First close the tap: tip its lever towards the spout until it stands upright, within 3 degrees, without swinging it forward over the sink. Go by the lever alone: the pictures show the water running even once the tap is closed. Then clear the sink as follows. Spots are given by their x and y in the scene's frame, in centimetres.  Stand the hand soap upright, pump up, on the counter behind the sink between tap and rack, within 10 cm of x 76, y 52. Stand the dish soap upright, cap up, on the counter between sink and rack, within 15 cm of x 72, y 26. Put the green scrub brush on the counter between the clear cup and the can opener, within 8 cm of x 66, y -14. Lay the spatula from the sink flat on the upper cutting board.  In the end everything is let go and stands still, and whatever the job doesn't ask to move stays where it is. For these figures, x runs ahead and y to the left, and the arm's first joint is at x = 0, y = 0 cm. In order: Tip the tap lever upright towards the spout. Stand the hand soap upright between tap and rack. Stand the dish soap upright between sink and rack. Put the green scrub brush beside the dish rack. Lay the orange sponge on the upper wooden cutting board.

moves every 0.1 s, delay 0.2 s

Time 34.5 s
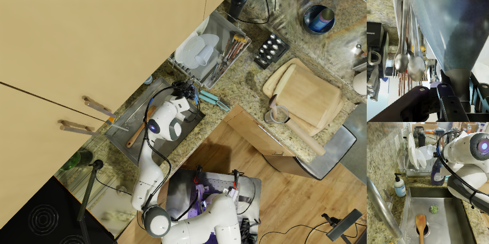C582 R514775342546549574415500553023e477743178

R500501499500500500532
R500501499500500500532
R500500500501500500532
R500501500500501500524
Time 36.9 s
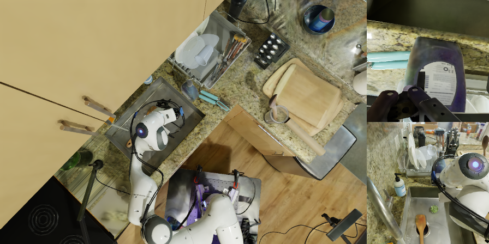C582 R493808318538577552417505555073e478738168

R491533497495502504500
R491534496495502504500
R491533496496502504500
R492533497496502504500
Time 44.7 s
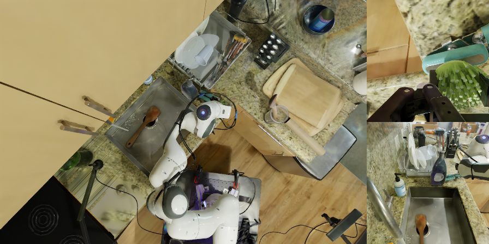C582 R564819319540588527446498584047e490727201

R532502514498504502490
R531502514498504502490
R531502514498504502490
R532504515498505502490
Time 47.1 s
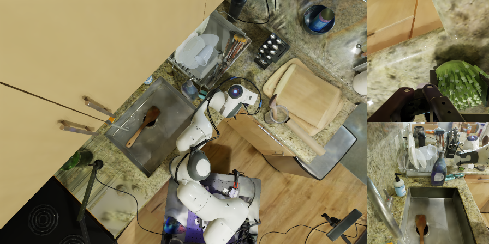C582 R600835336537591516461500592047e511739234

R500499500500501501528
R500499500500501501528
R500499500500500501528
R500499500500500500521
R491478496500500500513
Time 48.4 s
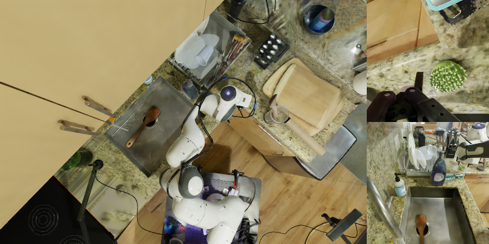C582 R583817328534593516459500591074e502726218

R471499480499498502500
R471500481499498502500
R472501481499498502500
R471502482499497502495
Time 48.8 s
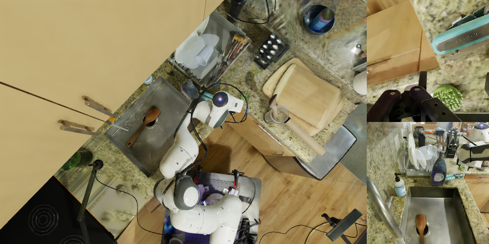C582 R571817320531594515455500590067e498722209

R470503482499497502495
R470504484499498502495
R470505486499498502500
R469506488499497502500
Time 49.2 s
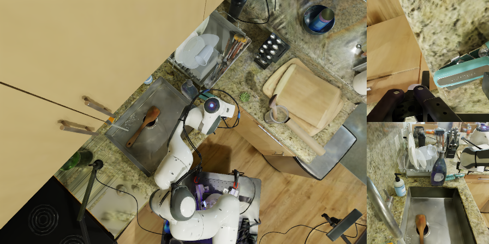C582 R558818312527595515452500587062e495719200

R468507489499497503500
R468508489499497503500
R469508490499497502500
R469509491499497502500
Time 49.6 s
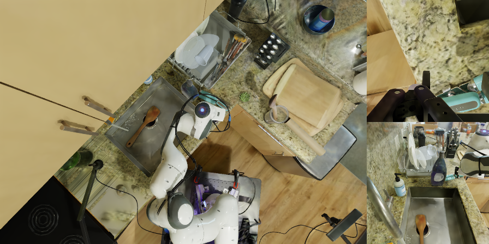C582 R545821307523596514448501585061e493718192

R467509492499497502500
R468509492499498502500
R468509493499498502500
R467510493499497502500
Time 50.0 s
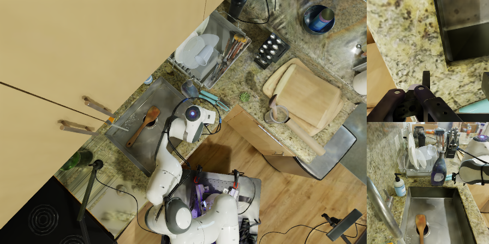C582 R532825303520597513443501582061e491717187

R468510494499497502500
R468510495498497502495
R467510495498497502495
R467510495499497502500
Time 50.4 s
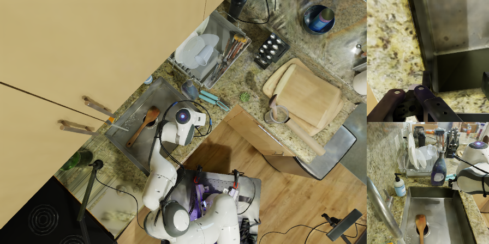C582 R518829300518598512440501580060e490718184

R468510495499497502500
R468510495499497502500
R468511497499497502500
R468511497498497502500
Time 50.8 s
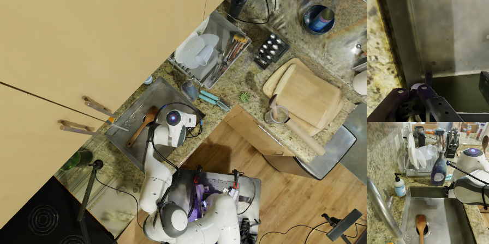C582 R505833297514598510435501576056e489719182

R468512497498497501500
R468512497499497501500
R468512497499497502500
R468512497499497502500
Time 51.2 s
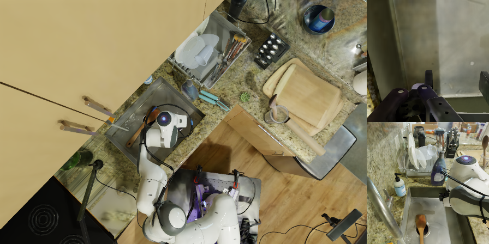C582 R491837295511599509432501573056e487721182

R468511498498497501500
R468512498498497501500
R468512498498497501500
R468512498499497502500
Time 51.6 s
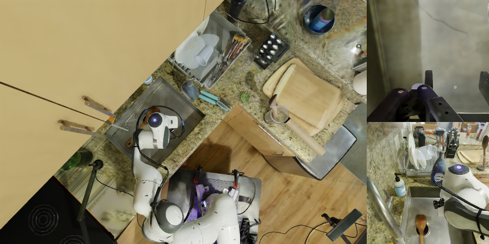C582 R477842292509599507428501569056e485724182

R468512498499497502500
R468513498499497502500
R468513498498497501500
R468513498498497501500
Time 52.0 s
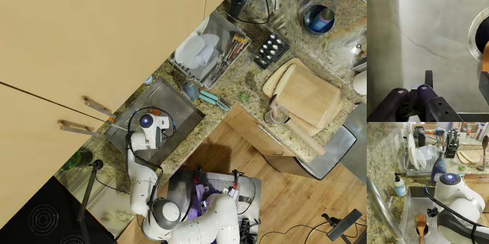C582 R464847290506600505424501565056e483728183

R467513499498497502500
R468513498498497502500
R468513499498497502500
R470511499
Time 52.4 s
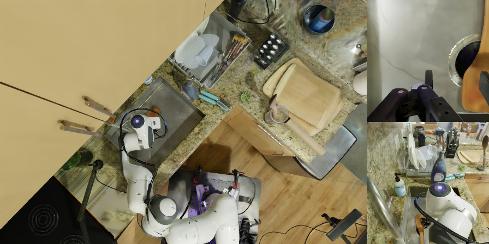C582 R451852288503600503421501561056e481733184

R474510499499498501500
R480508499
R489505501
R492504501499499501500
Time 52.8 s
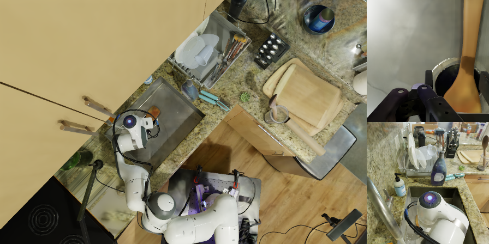C582 R439856287502600501419501558056e480739187

R491504500
R489505500
R491505500500499500500
R493504500
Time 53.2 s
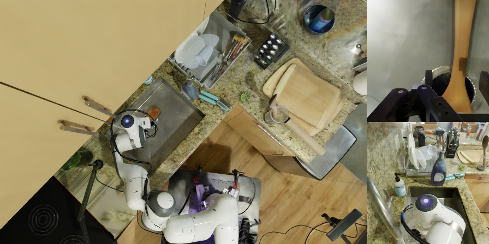C582 R435857287500600500418500557056e480741188

R493503501
R493503501499500500500
R493504500
R496503501
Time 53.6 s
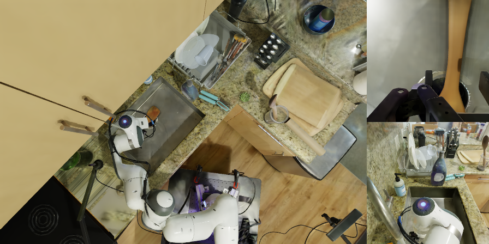C582 R432859287500600500417500556056e479742188

hold
hold
hold
R498512501
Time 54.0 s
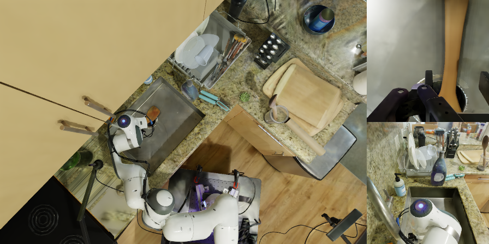C582 R431859287500600500417501556056e479744189

R496523503
R496529503
R496524504
R497515501
R498508501
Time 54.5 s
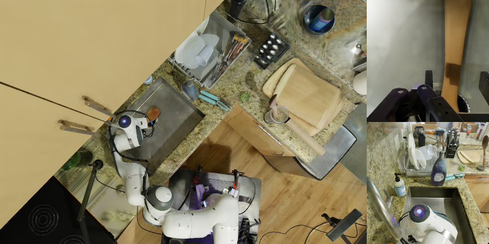C582 R430868287501600499417501556056e478749191

R499508501
R498508501
R499509501
R499509502
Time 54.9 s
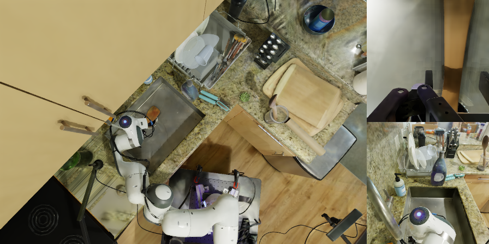C582 R429872287501600499417501556056e478752193

R499508501
R499508501
R499508501
R499504501
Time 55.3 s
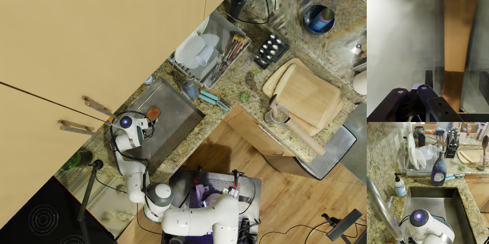C582 R429875287501600499417501556056e478755193

R499501501
hold
hold
hold
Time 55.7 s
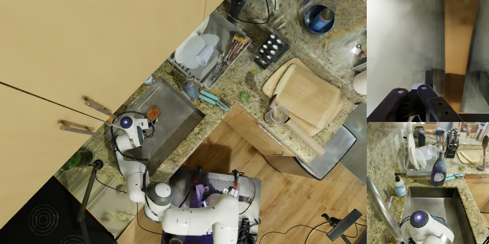C582 R429877287501600499417501556056e478756194

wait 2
R500500500500499501460
R500500500500499501460
R501501500500500500460
R500501500500500500460
R500500500500500500465
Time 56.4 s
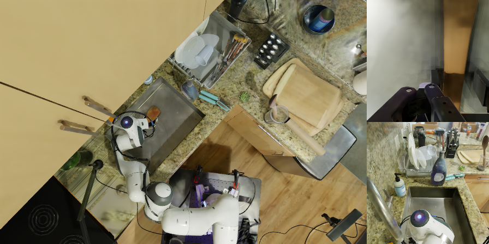C582 R429877287500600500417500556039e478756194

R500500500500500500474
R500500500500500500476
R500500500500500500476
R505476500500500500476
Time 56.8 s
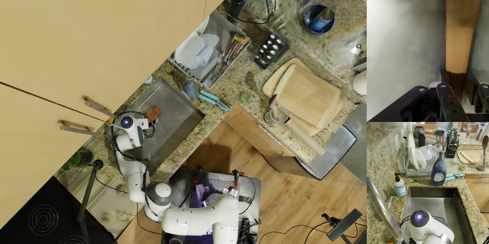C582 R429877287500600500417500556023e478754193

R510452499500501500490
R519437496500502500490
R525442493500503500490
R531452495502503500490
R531451495502503500490
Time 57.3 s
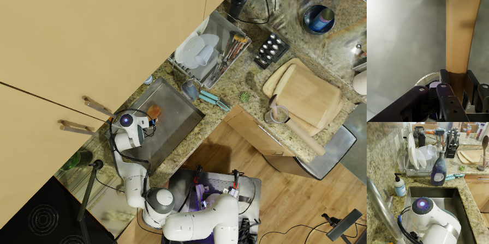C582 R434858288499600500418499558023e479742189

R532448494501504501490
R533449493501504501490
R535451494501504500490
R534451494501504500490
